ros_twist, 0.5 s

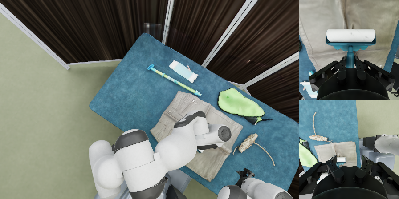R 327 -249 300, -1 1 -100, -100 3 1, 85. L 449 -31 82, -1 10 -99, -100 -2 1, 26. Camera 224 173 1219, 17 13 -98, 63 -78 0

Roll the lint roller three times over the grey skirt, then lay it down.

right_twist: {linear: {x: 0.000, y: 0.000, z: 0.000}, angular: {x: 0.00, y: 0.00, z: 0.00}}
right_gripper: {position: 0.085}
left_twist: {linear: {x: 0.000, y: 0.000, z: 0.001}, angular: {x: 0.01, y: 0.00, z: 0.00}}
left_gripper: {position: 0.000}
